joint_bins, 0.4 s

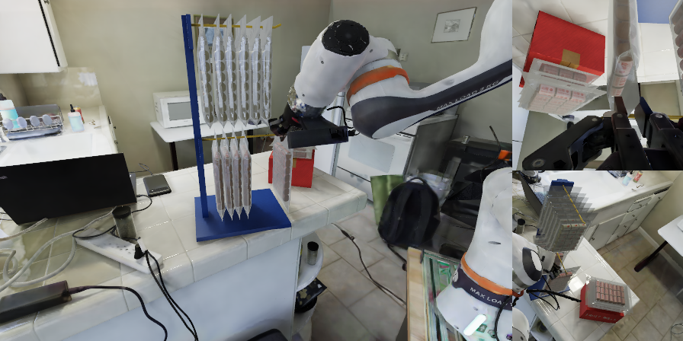R joints 4 -21 13 -133 -48 126 86, 532 31 261, 50 -53 -68, 71 70 -2, 16. Camera 264 652 466, 46 -78 -42, -86 -51 0

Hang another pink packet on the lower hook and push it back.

117 128 155 111 63 117 193 48
